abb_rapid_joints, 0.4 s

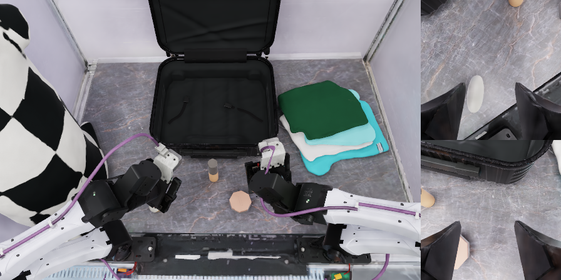R joints 68 59 33 -18 46 33, 197 -105 140, 85 20 -48, 24 -97 2, 66. L joints -54 38 36 -46 -13 -12, 139 166 144, 56 -40 -73, -59 -80 -2, 59. Camera -171 5 969, 49 4 -87, 1 -100 -4
T_ROB_R: MoveAbsJ [67.5,59.0,32.9,-17.8,45.8,33.2], vmax, fine, tool0;
T_ROB_R: g_MoveTo 66.0;
T_ROB_L: MoveAbsJ [-53.9,37.8,35.8,-46.0,-13.2,-12.1], vmax, fine, tool0;
T_ROB_L: g_MoveTo 59.2;

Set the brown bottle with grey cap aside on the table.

T_ROB_R: MoveAbsJ [53.1,52.5,31.8,-8.2,31.2,15.6], vmax, fine, tool0;
T_ROB_R: g_MoveTo 65.1;
T_ROB_L: MoveAbsJ [-61.4,52.7,35.1,-27.8,-23.3,-21.1], vmax, fine, tool0;
T_ROB_L: g_MoveTo 53.9;
